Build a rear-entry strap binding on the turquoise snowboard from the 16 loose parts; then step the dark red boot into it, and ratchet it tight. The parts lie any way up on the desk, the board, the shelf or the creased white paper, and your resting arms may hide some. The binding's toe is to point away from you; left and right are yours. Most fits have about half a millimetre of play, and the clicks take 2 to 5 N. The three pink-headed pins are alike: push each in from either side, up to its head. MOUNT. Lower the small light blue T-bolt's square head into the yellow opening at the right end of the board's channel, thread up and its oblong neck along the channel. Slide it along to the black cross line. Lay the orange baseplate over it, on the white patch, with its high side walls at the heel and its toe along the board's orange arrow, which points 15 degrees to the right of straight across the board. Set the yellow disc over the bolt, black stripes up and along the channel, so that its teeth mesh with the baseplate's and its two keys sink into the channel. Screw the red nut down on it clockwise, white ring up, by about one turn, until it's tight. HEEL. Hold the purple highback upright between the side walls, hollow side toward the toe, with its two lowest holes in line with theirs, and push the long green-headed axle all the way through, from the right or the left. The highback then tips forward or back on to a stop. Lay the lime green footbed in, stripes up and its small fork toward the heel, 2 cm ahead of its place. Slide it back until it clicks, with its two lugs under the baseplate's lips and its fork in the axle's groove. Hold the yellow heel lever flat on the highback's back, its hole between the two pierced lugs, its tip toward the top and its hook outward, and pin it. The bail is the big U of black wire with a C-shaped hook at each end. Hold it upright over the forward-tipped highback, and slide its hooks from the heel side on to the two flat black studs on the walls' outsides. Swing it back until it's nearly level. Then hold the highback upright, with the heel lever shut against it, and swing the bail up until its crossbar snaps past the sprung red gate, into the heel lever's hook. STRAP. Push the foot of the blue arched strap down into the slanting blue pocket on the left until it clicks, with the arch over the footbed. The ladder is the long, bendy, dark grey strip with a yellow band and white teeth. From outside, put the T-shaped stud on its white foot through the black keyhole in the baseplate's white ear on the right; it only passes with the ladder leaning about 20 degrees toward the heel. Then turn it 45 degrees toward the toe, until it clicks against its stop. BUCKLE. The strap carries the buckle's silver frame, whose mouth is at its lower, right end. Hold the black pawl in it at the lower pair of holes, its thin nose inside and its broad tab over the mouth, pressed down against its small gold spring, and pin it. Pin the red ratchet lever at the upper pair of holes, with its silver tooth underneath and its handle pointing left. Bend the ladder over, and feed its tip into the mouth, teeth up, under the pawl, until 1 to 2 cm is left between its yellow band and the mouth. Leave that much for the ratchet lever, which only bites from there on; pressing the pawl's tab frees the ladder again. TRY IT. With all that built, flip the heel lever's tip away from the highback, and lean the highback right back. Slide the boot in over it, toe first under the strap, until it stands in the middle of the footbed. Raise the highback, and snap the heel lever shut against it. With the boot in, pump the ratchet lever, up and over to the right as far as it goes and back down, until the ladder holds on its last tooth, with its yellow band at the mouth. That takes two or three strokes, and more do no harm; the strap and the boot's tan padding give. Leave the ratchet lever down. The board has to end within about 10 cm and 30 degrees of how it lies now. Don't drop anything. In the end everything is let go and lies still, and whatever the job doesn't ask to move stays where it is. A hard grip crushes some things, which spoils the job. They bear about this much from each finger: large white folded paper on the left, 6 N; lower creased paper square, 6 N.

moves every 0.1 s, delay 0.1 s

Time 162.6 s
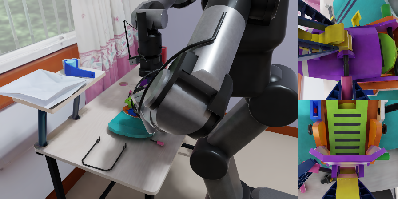C529 R503616471506600494561501579020e530525528 L492622464496541591545582464012e511555347

L502499501
L502499501
L502499501
L502499501
L502499501
L502499501
L502499501
R500500500500501500505 L504499503
L505499504
L506499505
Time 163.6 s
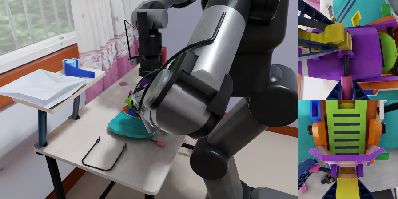C529 R503616471506600494562501579020e530525528 L492622465496541591545582464012e511555348

L506499505
L500500500500500500490
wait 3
R499500501499500499508 L501499501
R497501501 L502499501
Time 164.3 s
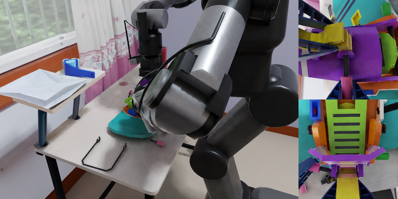C529 R503616471506600494562501579020e530525528 L492622465496542591544582464012e511555348

R498500500 L502499501
R500499500 L502499501
R501500499 L502499501
R501501498 L502499501
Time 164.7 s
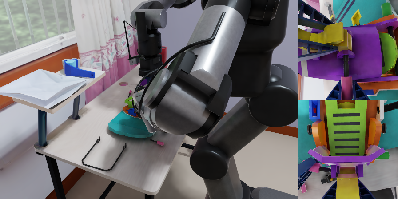C529 R503616471507600494562501578020e530525528 L492622465495542591545582464012e511555348

R500502499 L502499501
R499503500 L502499501
R499502501 L502499501
R498500501 L502499501
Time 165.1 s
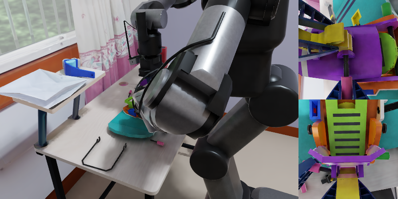C529 R503616471507600494562501578020e530525528 L492622465495542591545582464012e511555348

R499500501 L502499501
R500500500 L502499501
L502499501
L502499501
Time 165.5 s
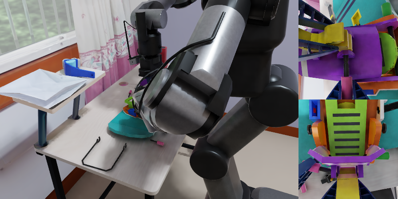C529 R503616471507600494562501578020e530525528 L492622465495542591545582464012e511555348

L502499501
L502499501
L502499501
L502499501
L502499501
L502499501
R500501500500500499505 L503499502
L504499504
L506499505
L506499505
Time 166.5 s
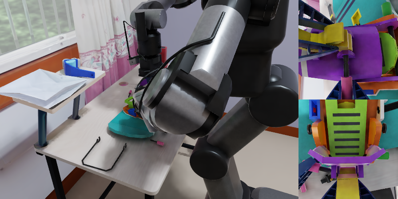C529 R503616471508599494562500579020e530525528 L492622465495542590544582464012e510555348

R500500500 L500500500500500500490
hold
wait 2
R499499501500500500508 L502499500
R498498502 L503498500
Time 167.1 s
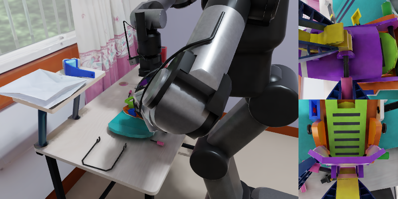C529 R503616471508599494562500579020e530525528 L492622465495542590544582464012e510555348

R499499500 L502498500
R501499499 L502499501
R501501499 L502499501
R500502500 L502499501
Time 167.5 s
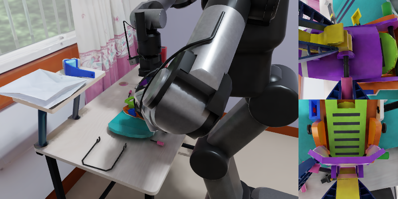C529 R503616471508599493562500578020e530525528 L492622465494543590544582464012e510555348

R499502501 L502499501
R498502502 L502499501
R498500501 L502499501
R499498501 L502499501
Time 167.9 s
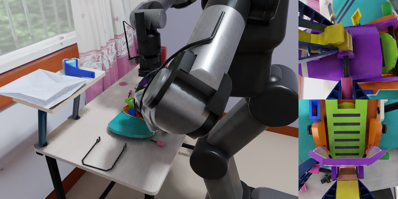C529 R503616471508599493562500579020e530525528 L492622465494543590545582464012e510555348

R500499500 L502499501
R500500500 L502499501
L502499501
L502499501
L502499501
L502499501
L502499501
L502499501
L502499501
L502499501
R500500500501501500505 L504499503
L506499506
L508499508
L511498510
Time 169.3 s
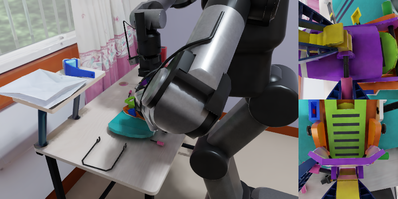C529 R503616471508600494563500578020e530525527 L492622465493543590544582464012e510555348

L500500500500500500490
L500500500
hold
hold
